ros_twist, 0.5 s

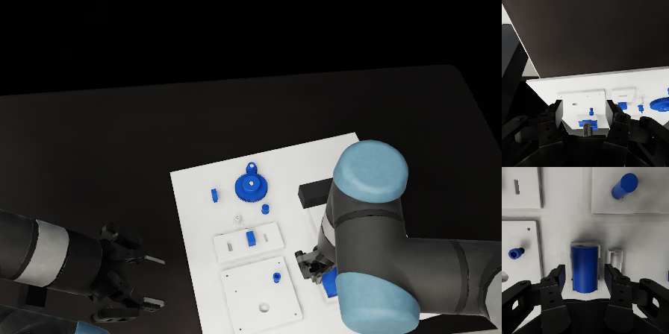R 432 -146 53, 0 0 -100, 24 -97 0, 46. L 402 130 98, 5 -67 -74, 100 7 0, 51. Camera 153 -10 755, 57 -1 -82, -2 -100 0

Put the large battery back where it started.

right_twist: {linear: {x: -0.001, y: 0.000, z: -0.009}, angular: {x: 0.00, y: 0.00, z: 0.00}}
right_gripper: {position: 0.046}
left_twist: {linear: {x: 0.000, y: 0.000, z: 0.000}, angular: {x: 0.00, y: 0.00, z: 0.00}}
left_gripper: {position: 0.052}
